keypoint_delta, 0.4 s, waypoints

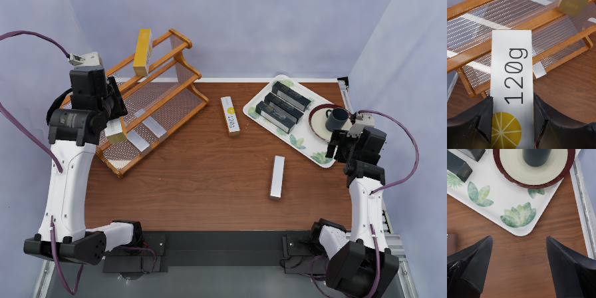R 399 786 454, 13 57 81, 99 0 -16, 67. L -310 595 477, -26 54 80, 94 -4 33, 39. Camera 966, 1 87 49, 100 -1 0

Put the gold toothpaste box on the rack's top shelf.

R500500500496500501504500499 L455455633526470509596466547
